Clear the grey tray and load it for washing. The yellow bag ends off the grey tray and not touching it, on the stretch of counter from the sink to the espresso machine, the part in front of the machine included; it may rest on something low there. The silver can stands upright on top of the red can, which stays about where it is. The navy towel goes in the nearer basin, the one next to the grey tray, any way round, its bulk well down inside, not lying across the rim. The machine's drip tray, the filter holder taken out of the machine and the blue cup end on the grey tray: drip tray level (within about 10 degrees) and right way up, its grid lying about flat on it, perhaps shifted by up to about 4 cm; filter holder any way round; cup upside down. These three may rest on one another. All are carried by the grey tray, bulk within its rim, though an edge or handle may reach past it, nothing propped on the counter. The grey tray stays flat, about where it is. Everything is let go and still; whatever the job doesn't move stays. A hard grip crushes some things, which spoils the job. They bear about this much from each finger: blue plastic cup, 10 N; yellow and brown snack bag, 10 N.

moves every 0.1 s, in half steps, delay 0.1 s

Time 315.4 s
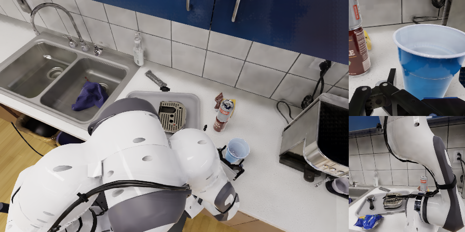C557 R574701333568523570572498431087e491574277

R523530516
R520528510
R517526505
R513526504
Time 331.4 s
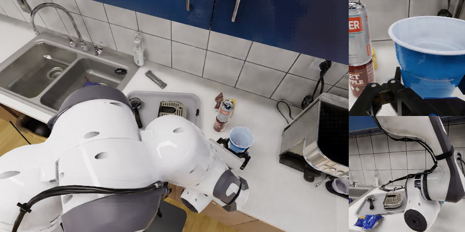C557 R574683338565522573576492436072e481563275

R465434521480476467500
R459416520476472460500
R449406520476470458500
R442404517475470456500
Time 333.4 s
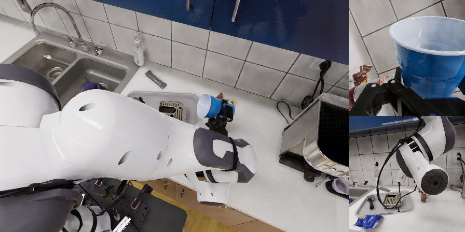C557 R545645358517510598536407503072e459548270

R445470520496476446500
R445472520498474445500
R447476520498474445500
R451476521500474445500
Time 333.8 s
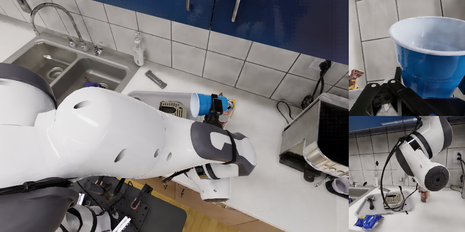C557 R537643361506509599512401508072e458548270

R453478523502474443500
R454480525502474443500
R454484527504474444500
R455488529504474444500
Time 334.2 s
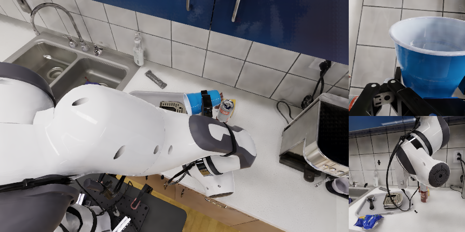C557 R530642364494509599487401508072e458548271

R456492528506474444500
R457496530508474444500
R457502530510474443500
R457508532510472445500
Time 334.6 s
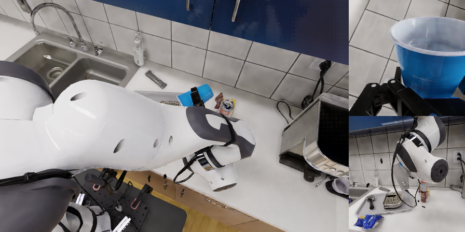C557 R523641367483510598462407503072e458548272

R459512532512472445500
R460514534514472446500
R462518534516472446500
R460522534516472446500
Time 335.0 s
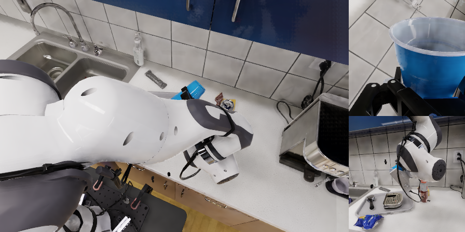C557 R516644371471511595439421490072e461550274

R460528534521472447500
R460532536523472447500
R462538536525472449500
R462542536527472450500
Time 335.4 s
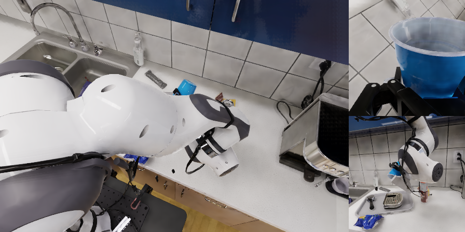C557 R510648374462512592427436477072e464552276

R463548533530472452500
R463552533530470454500
R463554533532470453500
R464554535534470453500
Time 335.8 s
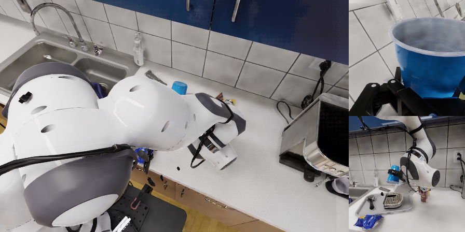C557 R504656378451510587420456460072e471557280

R464554537534470453500
R464556537534470453500
R466564535532472455500
R469570532531474460500
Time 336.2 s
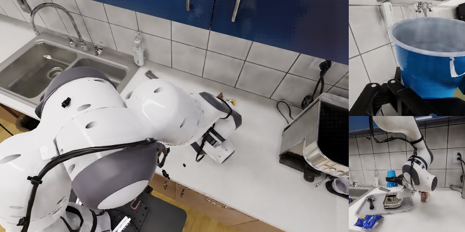C557 R498665381441510580420479444072e477563285

R478558526527480469500
R490556522518488478500
R499550516514492485500
R503544514510496488500
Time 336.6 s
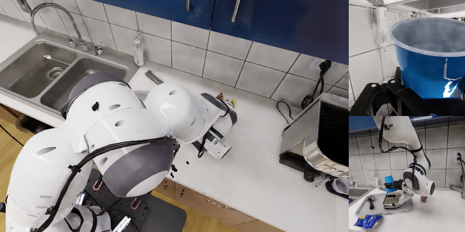C557 R494675384435510575424493435072e483570289

R502540512508498490500
R502534512508498490500
R502528510506498491500
R502524510506498491500
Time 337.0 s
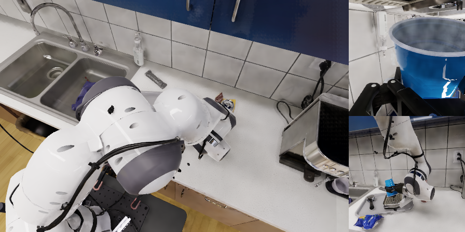C557 R494681384435509575424495435072e486575291

R502520510506498489500e512516500
R502520510506498489500e512514498
R504520511506500491500
R506514509506500491500
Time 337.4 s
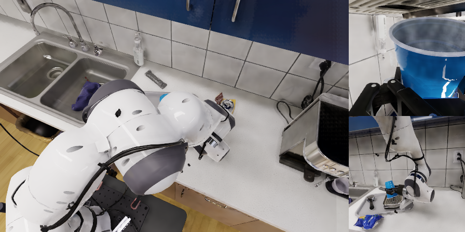C557 R494684384434510574425495434072e488577291

R506510509506500491500
R506506509504500491500
R504502509504500491500
R504500509504500491500
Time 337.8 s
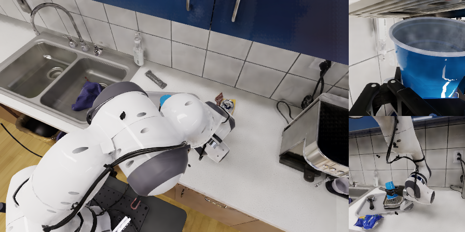C557 R494686384434509574425495434072e489579291

R504500509504500491500
R501500508504500491500
R501500504503500493500
hold
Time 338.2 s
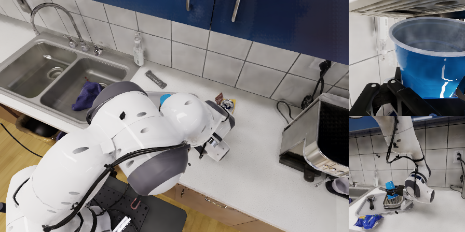C557 R494686385434510574425499434072e489579291

hold
hold
hold
R500496498500500500515
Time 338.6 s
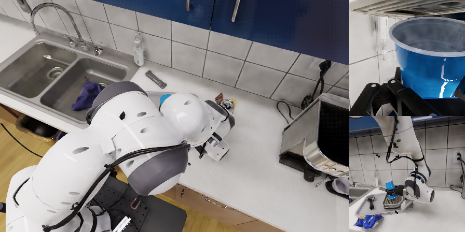C557 R494686385434511574425500434072e489579291

R500496498500500500515
R512496486500500500512
R522498474
R533498459
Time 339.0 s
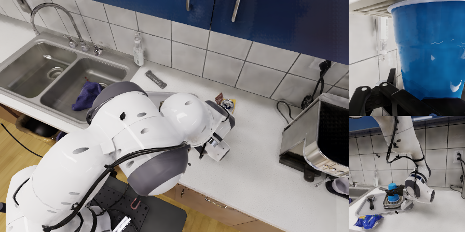C557 R495686385434511575425500434087e489579290

R541496450
R551490438e520504464
R556484431e521504459
R555482435
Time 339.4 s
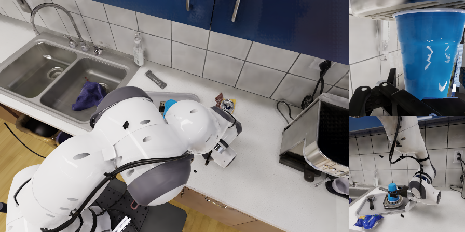C557 R502686376435513575425502434087e491578286

R559452432501500506500
R562426427499498508500
R555392433499498506500
R549364438497498505500
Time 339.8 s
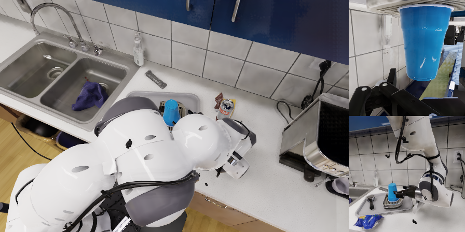C557 R511681367435511576424502435087e492577280

R527390460497498505500
R508428478495496505500
R490466492495496505500
R483488495495496507500
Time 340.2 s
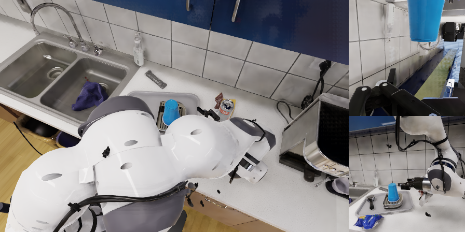C557 R518667361436511576424503435087e489571276

R483496497497498507500
R485496497497498507500
R489494498497498505500
R493494497
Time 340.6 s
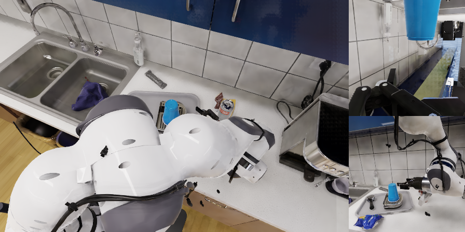C557 R516667361434510575425501434087e488571276

R498494498
R500494498
R502496500
hold
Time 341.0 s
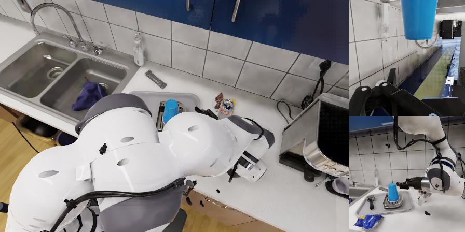C557 R516666361434511574425500434087e488570277

hold
hold
hold
hold
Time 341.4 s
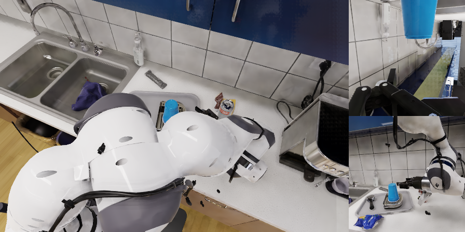C557 R516666361434511574425500434087e487570277

hold
hold
hold
hold
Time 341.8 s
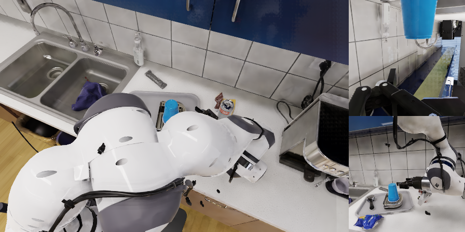C557 R516666361434511574425500434087e487570277

hold
hold
hold
hold
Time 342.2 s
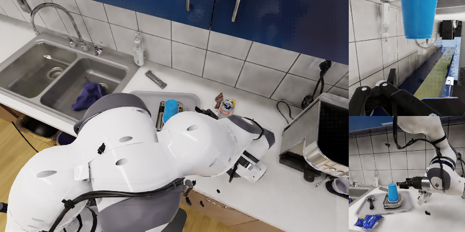C557 R516666361434511574425500434087e487570277

hold
hold
